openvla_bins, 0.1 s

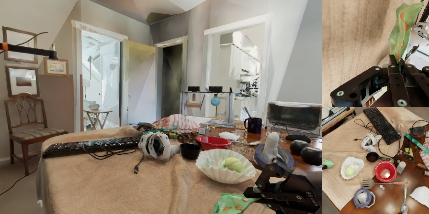R 176 168 300, -41 40 82, -50 -85 17, 6. Camera 244, 2 -100 -9

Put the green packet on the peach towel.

128 129 128 128 128 128 0
